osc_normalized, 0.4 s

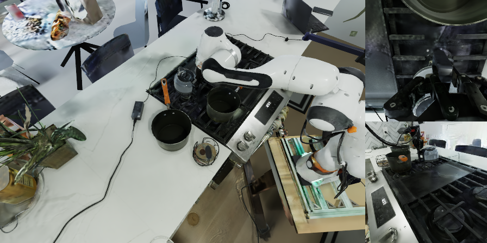R 607 -412 124, 10 -10 -99, 68 73 -1, 26. Camera 724 268 893, -2 -51 -86, -100 5 0

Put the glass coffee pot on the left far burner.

[-0.002, 0.002, 0.004, -0.008, -0.001, 0.005, -0.31]
